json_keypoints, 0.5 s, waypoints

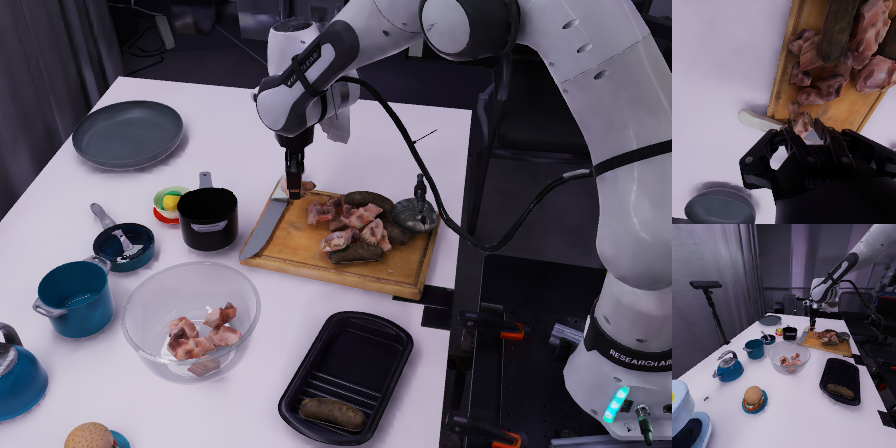R 561 -376 79, 3 -1 -100, -20 98 -1, 44. Camera 260 712 970, 15 -74 -66, -98 -20 0
{"arm": {"points": [558.4, -374.8, 198.7, 567.7, -406.7, 79.1, 555.1, -344.3, 78.4]}}

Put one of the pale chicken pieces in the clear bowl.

{"arm": {"points": [560.6, -320.5, 290.1, 563.4, -331.9, 170.1, 558.6, -308.9, 170.1]}}
